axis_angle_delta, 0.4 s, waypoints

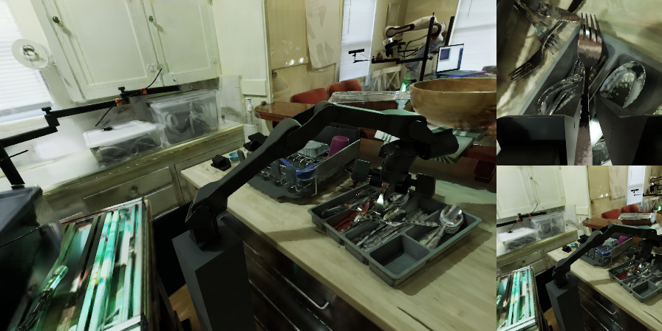R 459 -249 48, 34 26 -90, 35 -93 -14, 17. Camera -168 -459 442, 53 73 -43, 77 -63 -11

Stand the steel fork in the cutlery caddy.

position: 0.1 0.2 -0.6; rotation: 0.65 0.76 0.00 0.4; gripper: 1.6
